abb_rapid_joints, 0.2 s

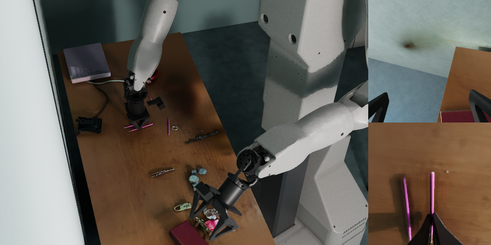R joints -28 -47 78 63 71 32 28, 412 -376 16, -2 0 -100, 22 98 0, 3. L joints -6 8 -1 -97 0 40 0, 591 269 282, 77 5 -63, -3 -99 -12, 89. Torso joints -38. Base. Camera 1136 971 1544, -40 -58 -70, -82 57 0
T_ROB_R: MoveAbsJ [-28.0,-46.8,78.5,63.1,71.4,32.3,28.1], vmax, fine, tool0;
T_ROB_R: g_MoveTo 3.0;
T_ROB_L: MoveAbsJ [-6.0,7.6,-1.0,-96.8,0.5,40.2,0.2], vmax, fine, tool0;
T_ROB_L: g_MoveTo 88.9;
Set_torso [-37.7];
Set_base [0.0,0.0,0.0];

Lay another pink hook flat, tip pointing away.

T_ROB_R: MoveAbsJ [-28.0,-46.8,78.5,63.1,71.5,31.9,28.0], vmax, fine, tool0;
T_ROB_R: g_MoveTo 23.8;
